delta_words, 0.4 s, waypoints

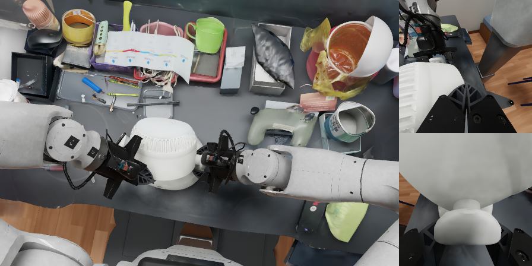R -2 964 98, -67 73 15, 22 0 98, 41. L -117 846 43, 58 76 -28, -42 -1 -91, 0. Camera 1038, 0 98 18, 100 0 0

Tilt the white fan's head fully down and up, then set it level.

R near 1 tipaway 0 close 41 L up 25 away 6 ccw 2 tipright 1
